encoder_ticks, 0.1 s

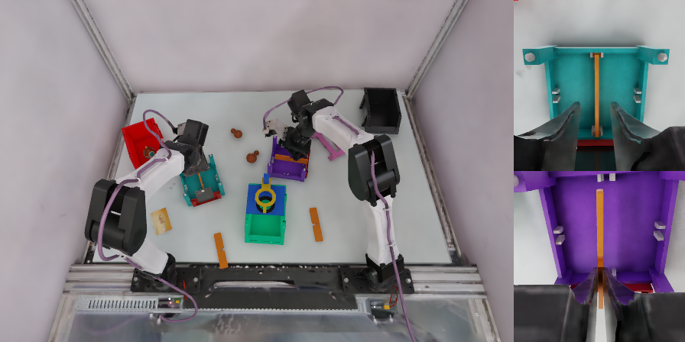R joints 25 126 105 -57 -19 -50, 400 -88 69, 4 37 -93, 98 -22 -4, 4. L joints -17 91 58 -31 -19 -33, 339 241 90, 50 18 -85, 35 -94 0, 28. Camera -174 13 968, 50 3 -87, 1 -100 -3
2336,3487,3245,1398,1834,1482,4,1860,3082,2713,1691,1831,1678,28

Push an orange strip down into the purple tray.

2340,3491,3248,1415,1840,1455,0,1861,3081,2712,1687,1836,1680,27
